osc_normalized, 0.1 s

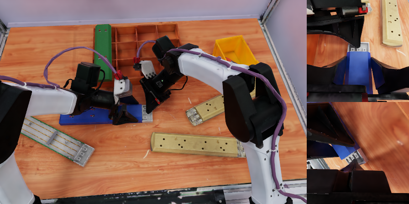R 333 0 23, -20 61 -77, 64 -52 -57, 0. L 322 43 31, 1 -93 -37, -100 -5 9, 63. Camera 7 -1 697, 46 -2 -89, -1 -100 2

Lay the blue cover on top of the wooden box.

[0.003, 0.001, 0.004, 0.000, 0.000, 0.000, 1.00, 0.003, 0.002, 0.033, -0.025, -0.005, -0.007, 0.50]
